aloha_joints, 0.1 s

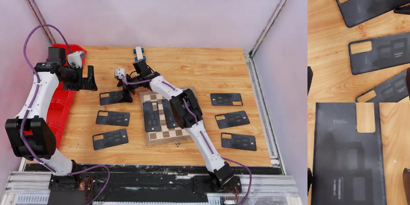R joints 35 153 127 -18 -55 -40, 437 151 28, -13 90 -41, 99 15 2, 92. L joints 4 93 84 -53 20 4, 369 272 178, 46 -32 -83, -16 -95 27, 91. Camera -157 -26 992, 49 0 -87, 2 -100 1
[0.068, 1.625, 1.462, -0.921, 0.356, 0.067, 0.99, 0.606, 2.672, 2.215, -0.311, -0.955, -0.692, 1.00]

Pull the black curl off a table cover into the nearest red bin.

[0.068, 1.625, 1.462, -0.921, 0.356, 0.067, 0.99, 0.621, 2.707, 2.291, -0.368, -0.984, -0.710, 1.00]
